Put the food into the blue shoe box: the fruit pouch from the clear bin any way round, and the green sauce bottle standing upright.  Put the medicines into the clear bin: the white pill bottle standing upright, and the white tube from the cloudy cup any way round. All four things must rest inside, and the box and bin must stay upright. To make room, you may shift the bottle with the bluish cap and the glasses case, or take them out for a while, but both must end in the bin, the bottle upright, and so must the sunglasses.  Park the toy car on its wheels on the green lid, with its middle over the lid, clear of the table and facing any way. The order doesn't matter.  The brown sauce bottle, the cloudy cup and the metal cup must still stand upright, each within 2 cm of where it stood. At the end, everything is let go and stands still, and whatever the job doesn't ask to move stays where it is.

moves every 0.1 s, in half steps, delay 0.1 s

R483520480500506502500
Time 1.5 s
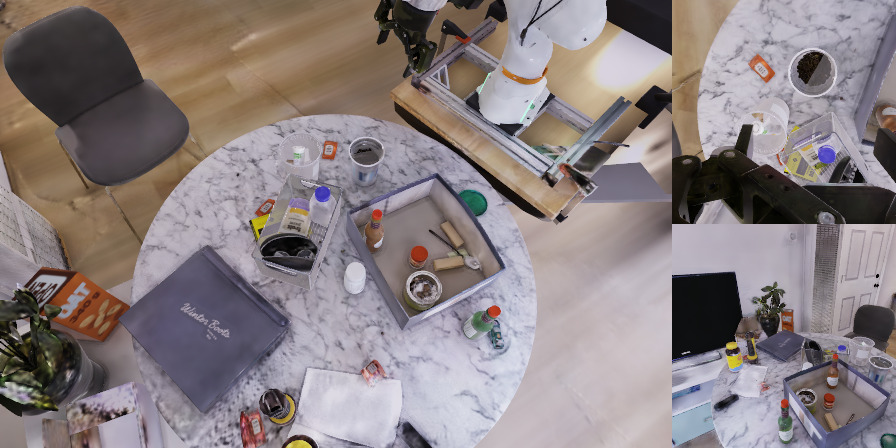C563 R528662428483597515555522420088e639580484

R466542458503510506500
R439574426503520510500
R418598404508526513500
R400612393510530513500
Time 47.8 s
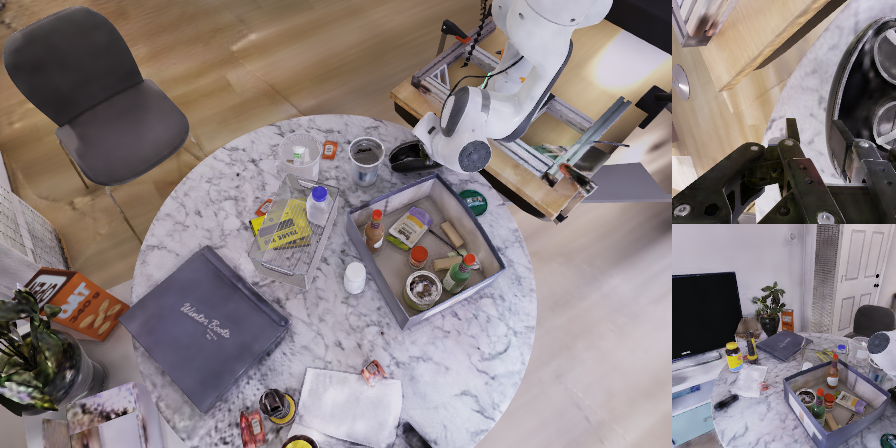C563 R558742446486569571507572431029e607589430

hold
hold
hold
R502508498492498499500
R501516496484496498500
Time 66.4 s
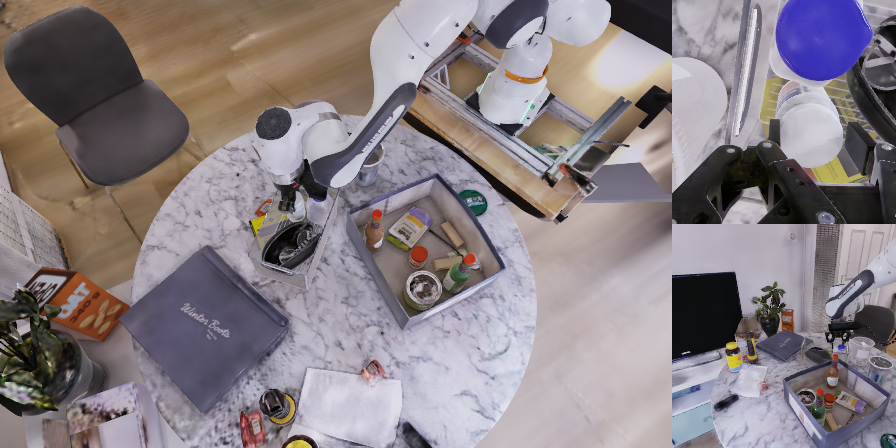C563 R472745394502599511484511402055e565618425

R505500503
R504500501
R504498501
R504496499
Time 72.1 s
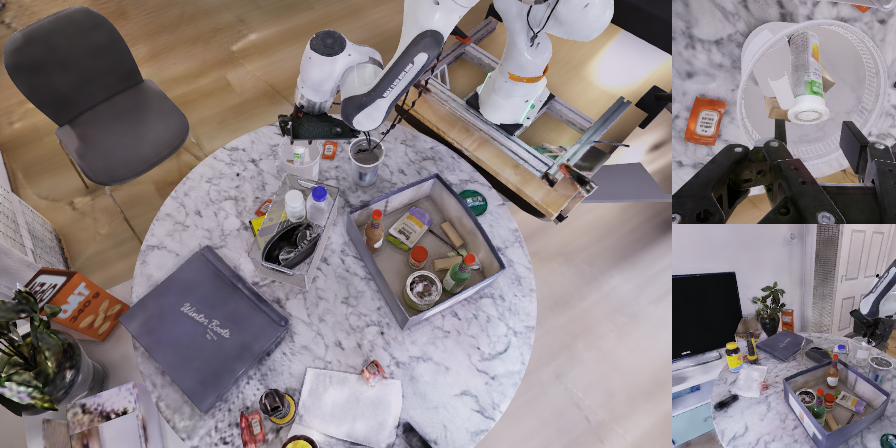C563 R475732432477597508404479483045e580598433

R478550503
R481538507
R487524506
R488514504
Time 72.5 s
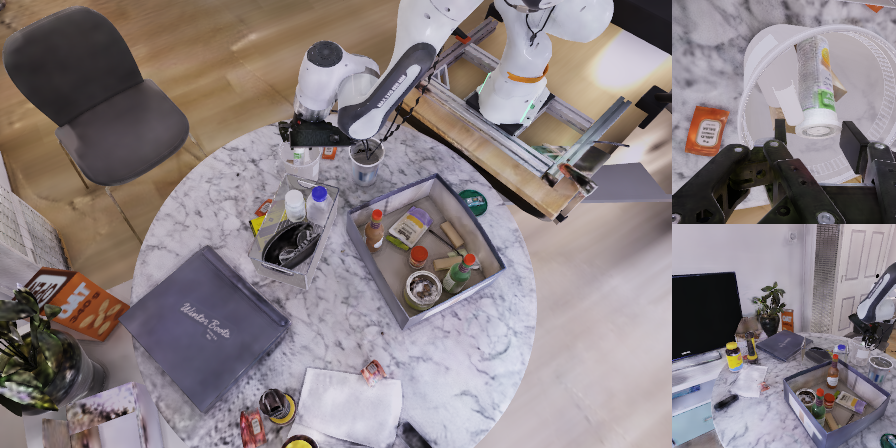C563 R475738432479597509403480485045e577601431

R490508501
R490506499
R490506499
R490506499
R490506499
R490506501
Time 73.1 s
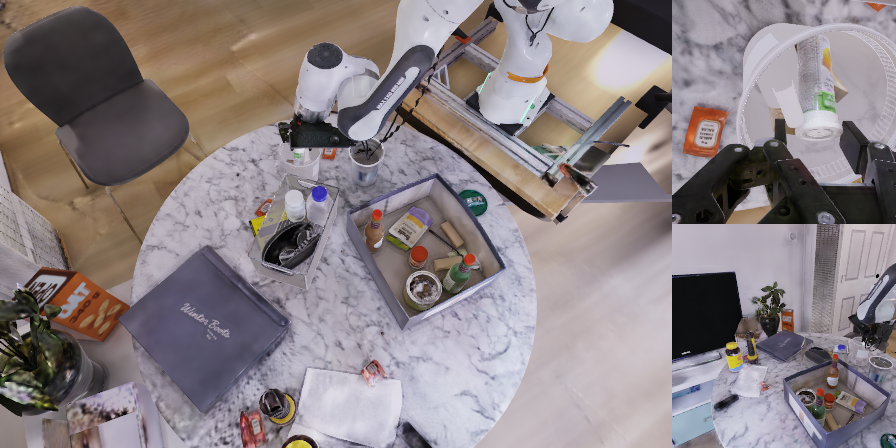C563 R475739432478597509403480484045e577602430

R492504503
R494502503
hold
hold
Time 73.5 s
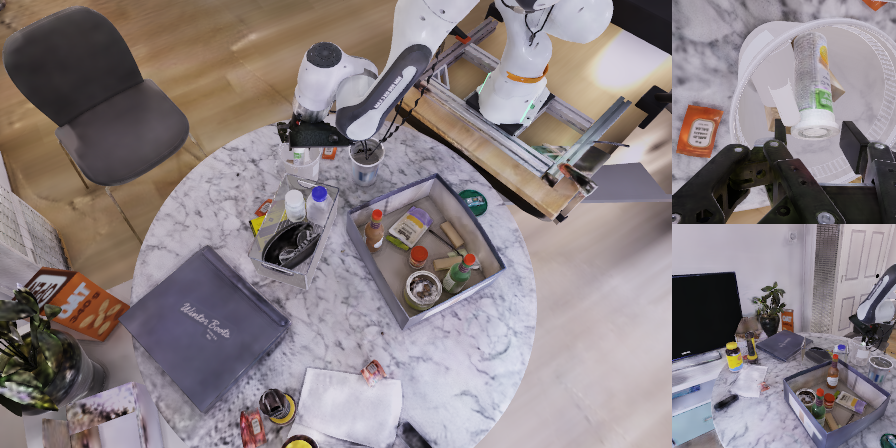C563 R474739433478597508404479483045e576602431

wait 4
R500504500
R498506500
R498506500
R498506500
hold
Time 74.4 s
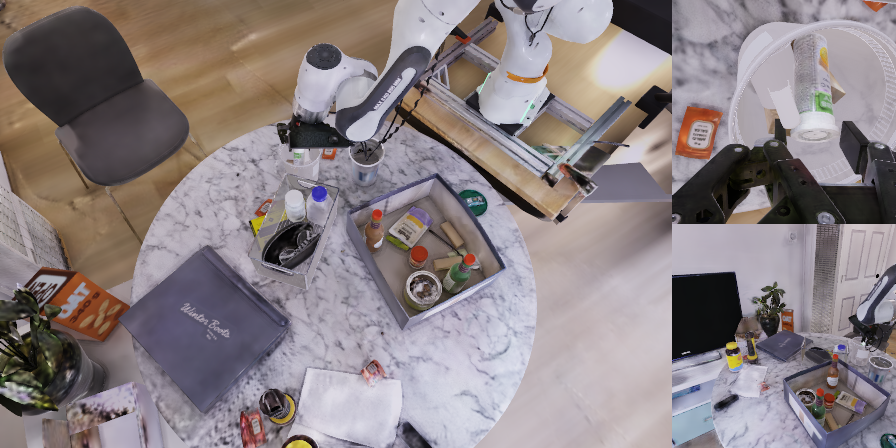C563 R474740433477597508404479483045e575603431

hold
R498500500500500500460
R500498500500500500460
R500498500500500500460
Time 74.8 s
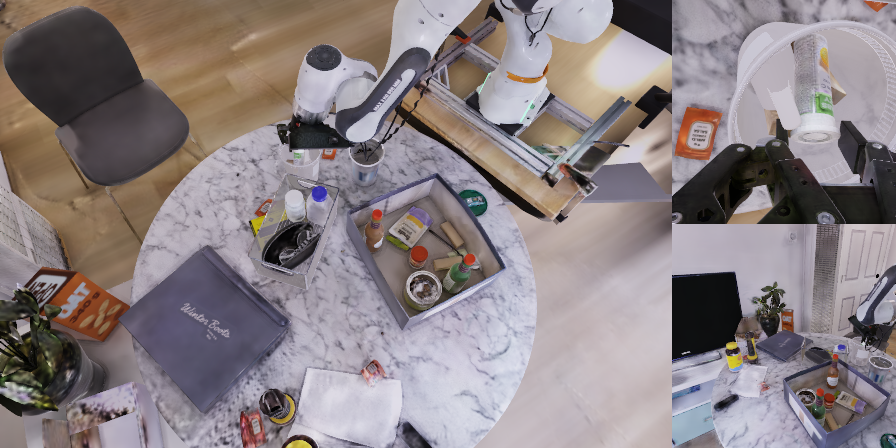C563 R473740433477597509404479483039e575603430

R500500500500500500467
R500500500500500500467
R500500500500500500467
R500470502
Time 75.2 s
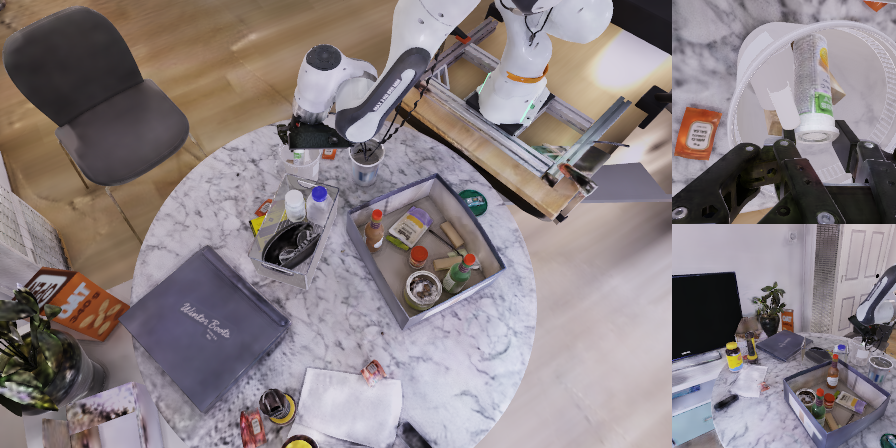C563 R473740433477597509404479483034e575603431

R500440502
R501390504
R509348505
R519332475502482500490
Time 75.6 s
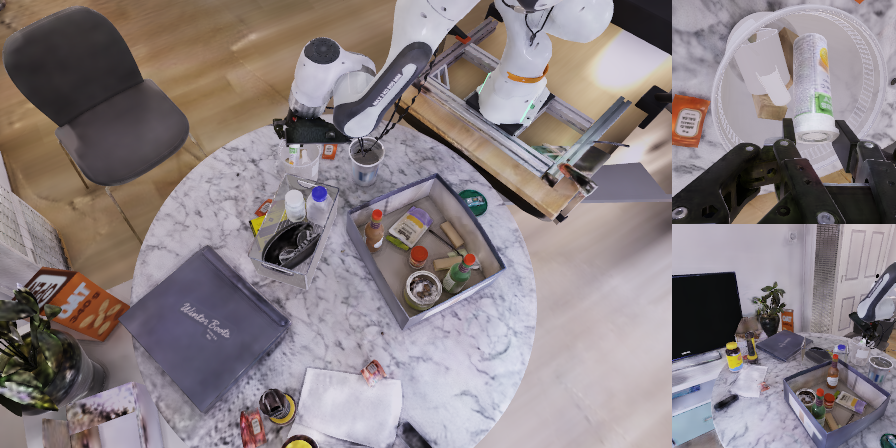C563 R470733434475596510404477482034e578601432

R529332448505464503490
R537378400507452507490
R544428367509446507490
R544468349513442508490
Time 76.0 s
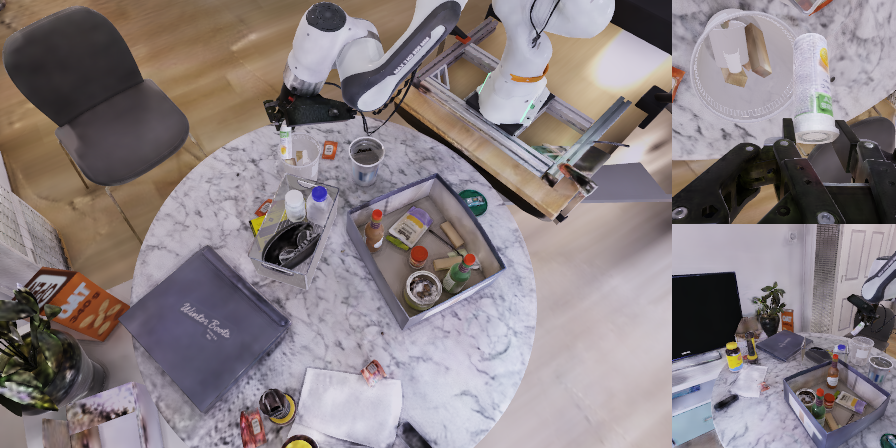C563 R468710424467594507411472463034e588591437

R535486344516438512490
R521490342516438514490
R509490343517436518490
R499488345519436520490
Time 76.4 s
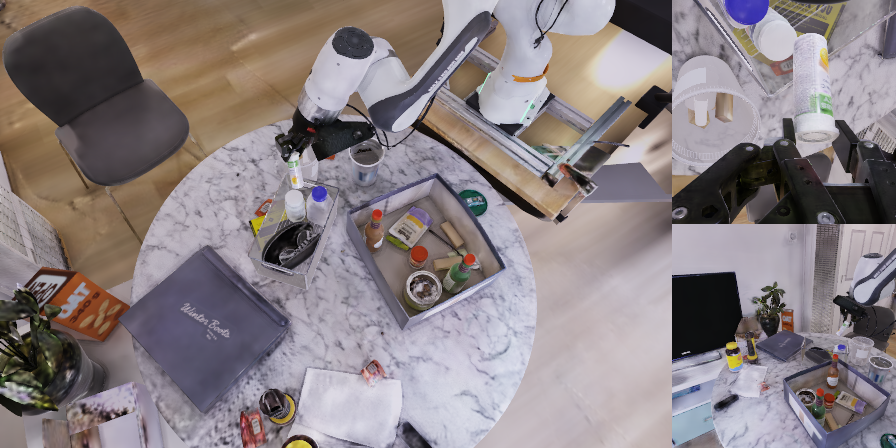C563 R473707402462592502426471439034e592590435

R495488343521436519490
R492488342521438519490
R490488338519438522490
R487496350519442520490
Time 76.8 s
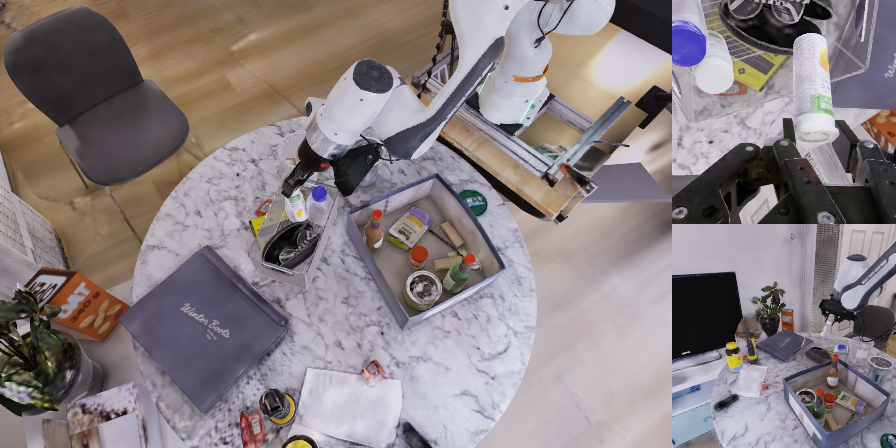C563 R474704374453588493457470415034e593594428

R487506364517446520490
R485526405514458516490
R482542440512470512490
R482538474509482509490
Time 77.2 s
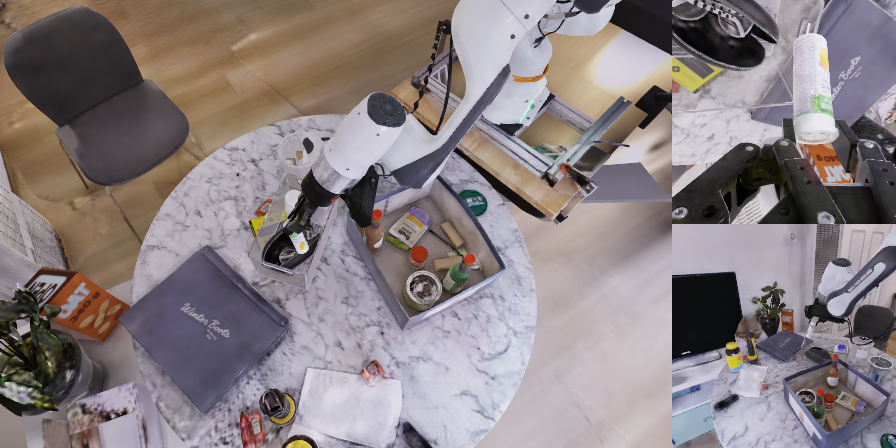C563 R474706354449585485482473405034e591600422

R484524490507490505490
R489506495505494503490
R495496495503496504490
R497492494
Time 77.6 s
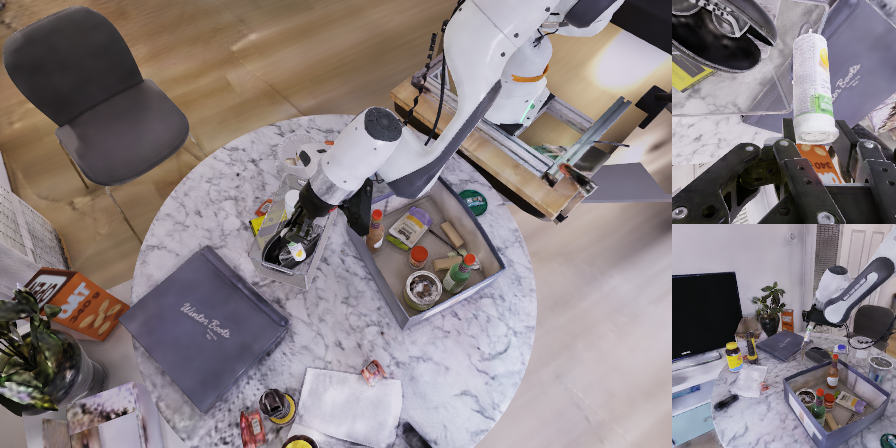C563 R472710352448584485487475404034e589603419

R499496496
hold
hold
hold
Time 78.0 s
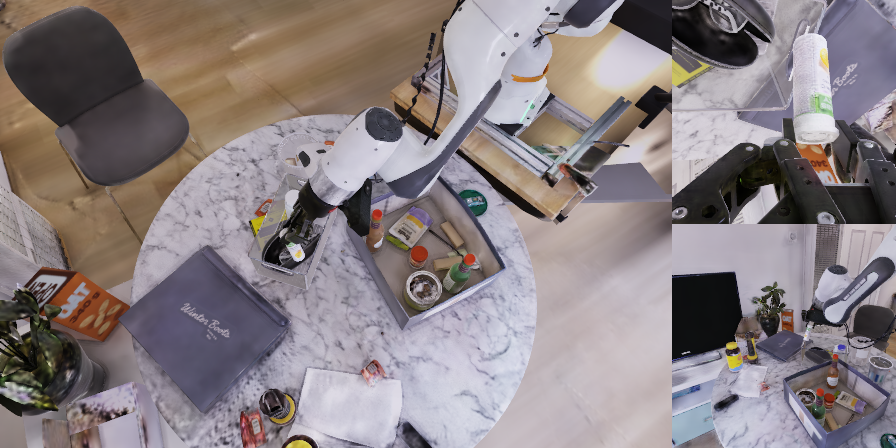C563 R472709352448584485489476404034e589603419

hold
hold
R502526500
R500552500
R500586500
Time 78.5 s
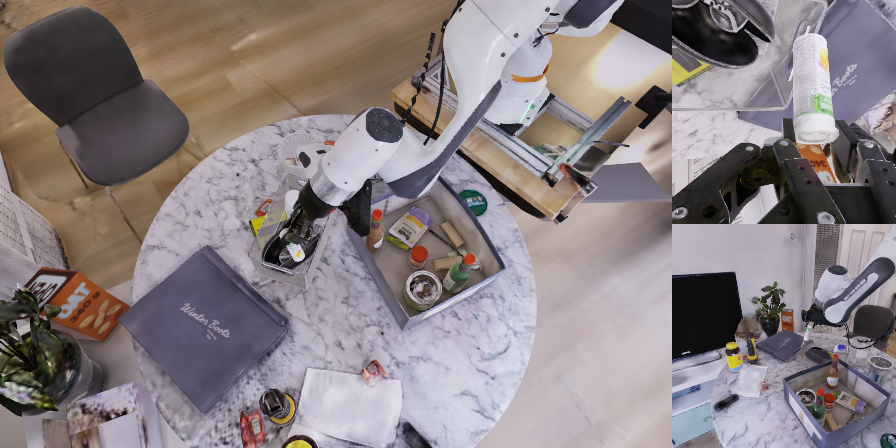C563 R472710352447584485490476403034e588604419

R500610500
R500622500
R498622498
R494612497496504501490
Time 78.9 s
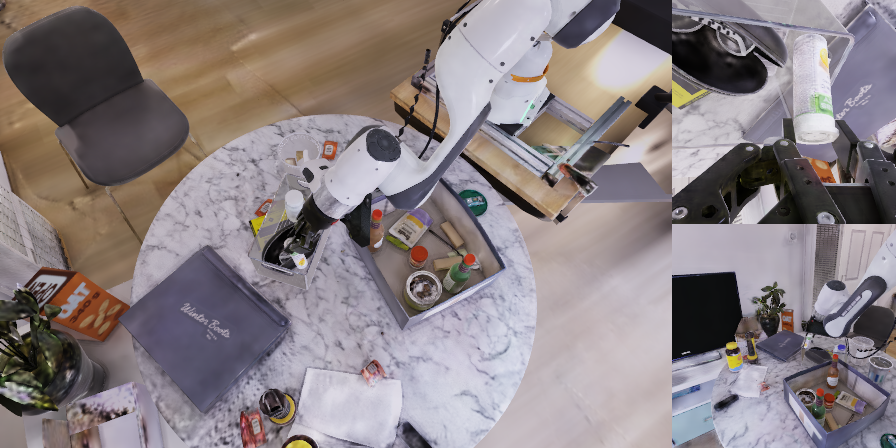C563 R473725352447584485491477403034e586611414

R491602493496504501490
R489580491496504501490
R488562489496504501490
R490534489496504501490
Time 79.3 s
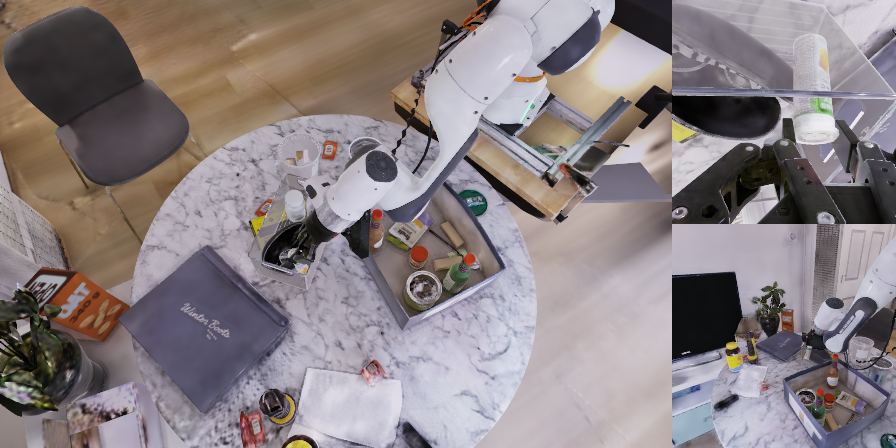C563 R473740353447584486491477403034e582619410

R491516491496504499490
R493504493496504499490
R493500495496504499490
R495500497496504499490
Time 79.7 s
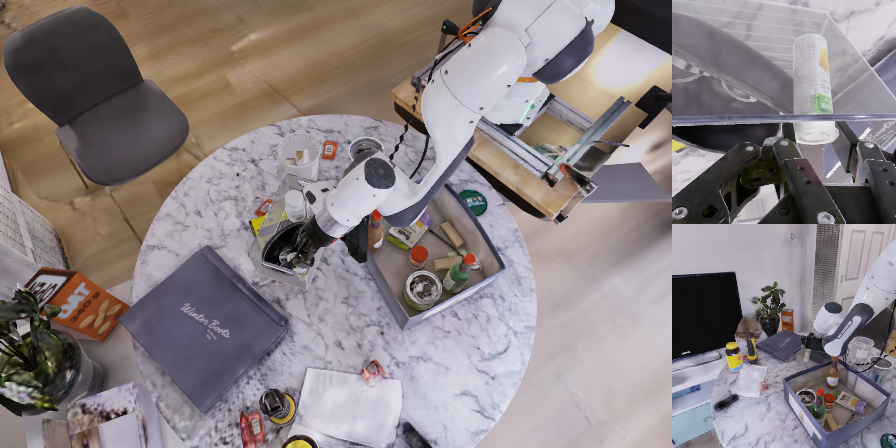C563 R472743352447583485491477403034e581623408

R498502498496504499490
hold
hold
R500502500500500500514
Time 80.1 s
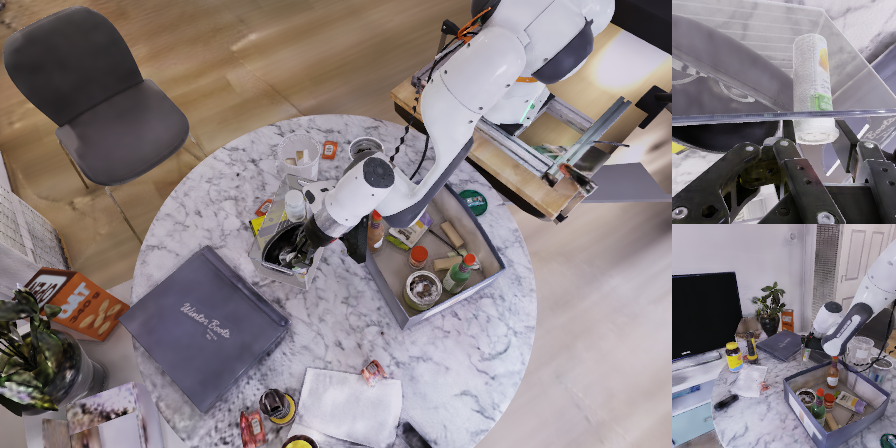C563 R472743352447583485489475404034e581623408

R500502500500500500510
R500500500500500500510
hold
hold
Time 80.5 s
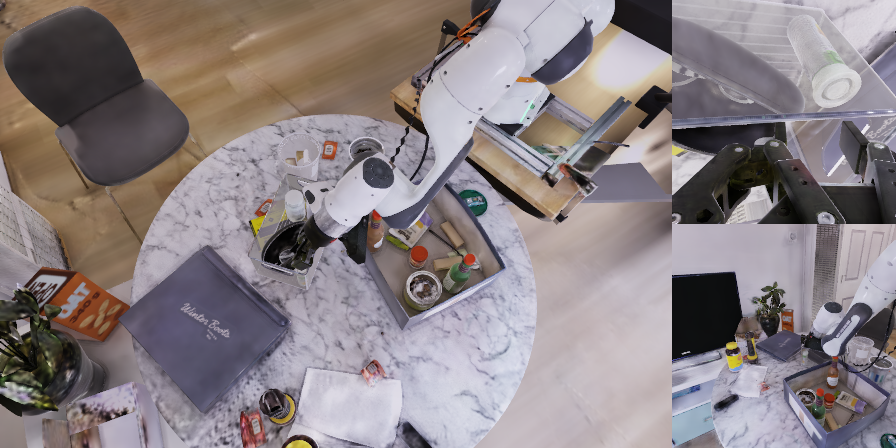C563 R472743352447583485488475404044e581623408

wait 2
R500470500
R500440500
R500396502
R505362507
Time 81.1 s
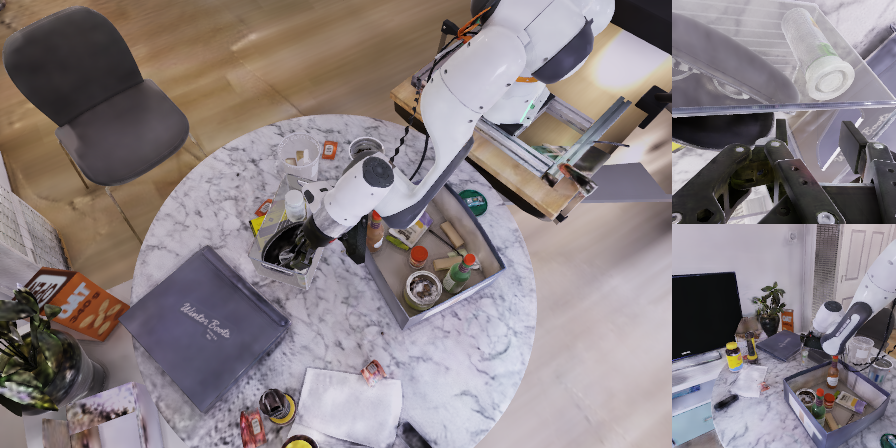C563 R471740351446583484489474404044e581622409

R514358510
R526370515505500495500
R533416522507500493500
R534458526509500493500
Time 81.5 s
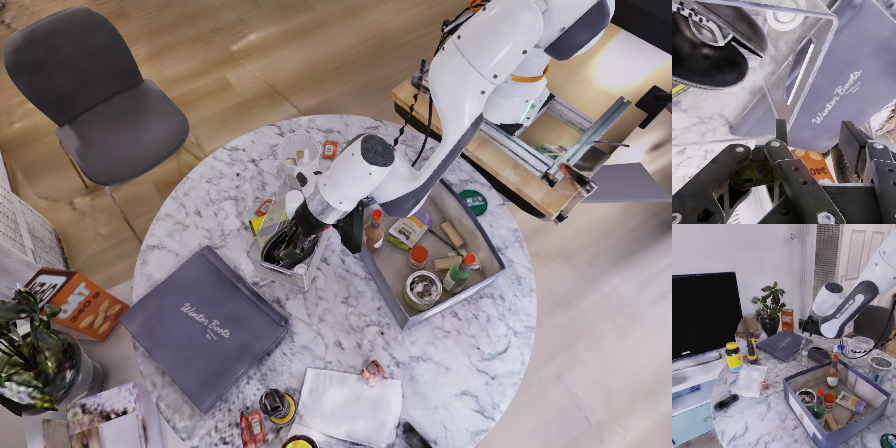C563 R468721348445581482489472405044e584613413

R530488528509500493540
R526500527509500495540
R522500525507500495540
R521498521508500497533
